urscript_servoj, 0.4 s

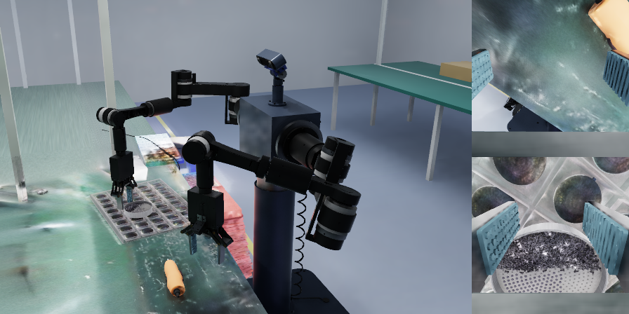R joints 2 74 -48 91 92 76, 586 -234 40, 0 0 -100, -71 -71 0, 52. L joints -17 24 -97 81 -105 109, 433 392 128, 0 0 -100, 62 -78 0, 84. Torso joints 54. Base. Camera 753 1529 862, -32 -88 -34, -94 34 0
servoj([0.0376, 1.2884, -0.8327, 1.5926, 1.6034, 1.3346]) # right
rq_move(97) # right
servoj([-0.3040, 0.4194, -1.7015, 1.4122, -1.8317, 1.8986]) # left
rq_move(0) # left
set_torso([0.054])
set_base([0.000, 0.000, 0.0000])

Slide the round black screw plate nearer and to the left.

servoj([0.0376, 1.2755, -0.9237, 1.5918, 1.6025, 1.4131]) # right
rq_move(101) # right
servoj([-0.2579, 0.5567, -1.5870, 1.4321, -1.7906, 1.5853]) # left
set_base([0.000, 0.000, -0.0002])
